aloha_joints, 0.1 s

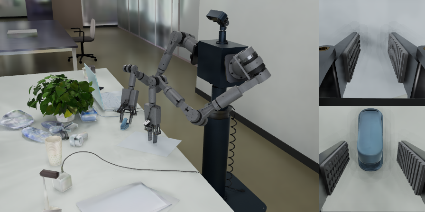R joints -70 90 95 -112 30 106 -19, 470 -202 37, 27 27 -93, 71 -71 0, 52. L joints 29 112 -57 -73 -34 114 -91, 390 69 28, 0 0 -100, 35 -94 0, 31. Camera 940 1676 840, -32 -88 -34, -94 34 0
[0.512, 1.953, -0.992, -1.274, -0.591, 1.985, -1.591, 0.39, -1.226, 1.572, 1.656, -1.962, 0.524, 1.852, -0.327, 0.65]

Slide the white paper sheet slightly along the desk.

[0.511, 1.920, -0.931, -1.277, -0.650, 1.942, -1.619, 0.42, -1.243, 1.557, 1.624, -1.942, 0.534, 1.808, -0.315, 0.64]
